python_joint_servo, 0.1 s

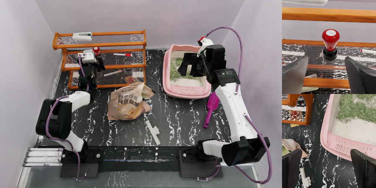R joints 8 72 77 -42 -10 10, 341 -221 300, 77 27 -58, 18 -96 -21, 87. L joints -10 90 43 52 -15 0, 467 261 233, 99 9 7, 9 -100 3, 66. Camera -181 8 963, 50 0 -86, 0 -100 0
right.servo_j([0.137, 1.248, 1.348, -0.726, -0.178, 0.178])
right.gripper.move(0.087)
left.servo_j([-0.179, 1.575, 0.748, 0.904, -0.267, 0.000])
left.gripper.move(0.066)

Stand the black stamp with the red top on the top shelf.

left.servo_j([-0.175, 1.654, 0.758, 1.073, -0.240, 0.036])
